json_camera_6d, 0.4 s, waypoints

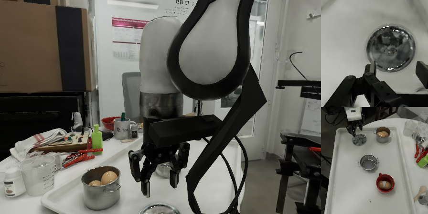R -1 179 391, -1 98 18, -88 8 -47, 63. Camera 331, 1 -98 -18
{"arm": {"position": [-0.001, 0.179, 0.391], "rotation": [0.478, 0.161, -0.863, -0.878, 0.075, -0.472], "gripper": 0.063}}

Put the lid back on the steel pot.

{"arm": {"position": [-0.002, 0.236, 0.399], "rotation": [0.477, 0.165, -0.863, -0.879, 0.070, -0.473], "gripper": 0.042}}
